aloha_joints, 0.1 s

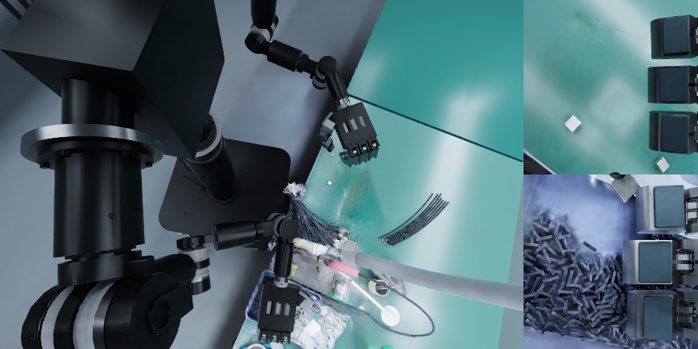R joints 104 -91 -90 -52 103 -102 -69, 359 -448 2, 0 24 -97, 57 79 20, 9, tips -111 -71 126, -91 -88 114, -63 -101 115, -42 -120 110. L joints -82 -77 -96 92 -87 -46 -84, 453 88 103, 0 12 -99, 93 -38 -5, 31, tips -112 68 129, -100 102 127, -78 123 128, -54 140 120. Torso joints 42. Base. Camera 253 -316 920, -6 31 -95, 98 19 0
[-1.424, -1.346, -1.679, 1.606, -1.527, -0.805, -1.458, 0.27, -0.112, 0.068, 0.129, -0.100, 0.102, 0.127, -0.078, 0.123, 0.128, -0.054, 0.140, 0.120, 1.816, -1.595, -1.569, -0.899, 1.795, -1.775, -1.200, 0.08, -0.111, -0.071, 0.126, -0.091, -0.088, 0.114, -0.063, -0.101, 0.115, -0.042, -0.120, 0.110, 0.042, 0.000, 0.000, 0.000]

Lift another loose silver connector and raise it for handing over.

[-1.424, -1.346, -1.679, 1.606, -1.527, -0.805, -1.458, 0.27, -0.112, 0.068, 0.129, -0.100, 0.102, 0.127, -0.078, 0.122, 0.128, -0.054, 0.140, 0.120, 1.816, -1.595, -1.569, -0.899, 1.795, -1.775, -1.198, 0.06, -0.111, -0.071, 0.126, -0.091, -0.088, 0.114, -0.064, -0.101, 0.116, -0.042, -0.120, 0.110, 0.042, 0.000, 0.000, 0.000]
